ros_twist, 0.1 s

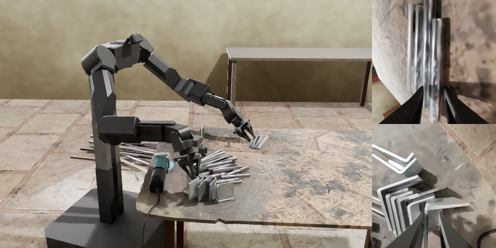R 552 -456 98, 40 -20 -90, -43 -90 1, 20. L 660 199 21, 70 2 -72, -72 -3 -70, 29. Camera 969 -1739 804, -31 89 -34, 94 33 0

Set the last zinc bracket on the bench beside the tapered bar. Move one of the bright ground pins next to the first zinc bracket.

right_twist: {linear: {x: -0.002, y: 0.001, z: -0.008}, angular: {x: -0.04, y: 0.04, z: 0.00}}
right_gripper: {position: 0.000}
left_twist: {linear: {x: -0.005, y: 0.000, z: -0.015}, angular: {x: 0.00, y: 0.00, z: 0.00}}
left_gripper: {position: 0.020}
